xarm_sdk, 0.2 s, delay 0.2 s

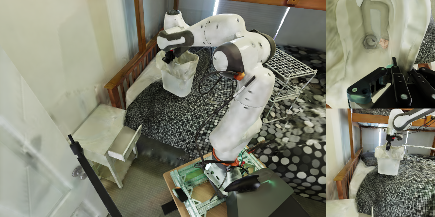R 615 31 339, 19 -7 -98, -43 89 -14, 7. Camera -297 464 970, 64 -27 -72, -39 -92 0
arm.set_servo_cartesian([615.1, 31.0, 339.4, -171.7, 8.1, -153.2])
arm.set_gripper_position(64)

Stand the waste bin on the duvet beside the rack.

arm.set_servo_cartesian([558.7, -159.5, 326.9, -171.8, 9.5, -170.7])
arm.set_gripper_position(4)
